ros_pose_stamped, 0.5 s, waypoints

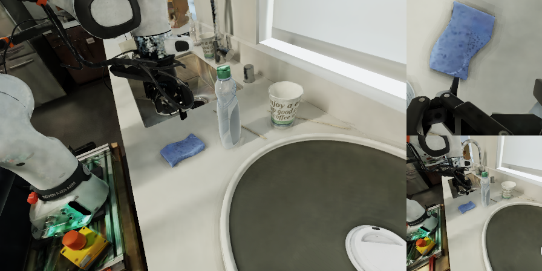R 337 -5 88, -11 -7 -99, -53 85 -1, 88. Camera 283 -482 415, 20 71 -67, 89 -41 -18
pose: {position: {x: 0.3373, y: -0.0051, z: 0.0875}, orientation: {x: 0.273, y: -0.960, z: 0.021, w: 0.062}}
gripper: {position: 0.0876}

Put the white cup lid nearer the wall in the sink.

pose: {position: {x: 0.3738, y: -0.2083, z: 0.1059}, orientation: {x: -0.048, y: -0.998, z: -0.001, w: 0.042}}
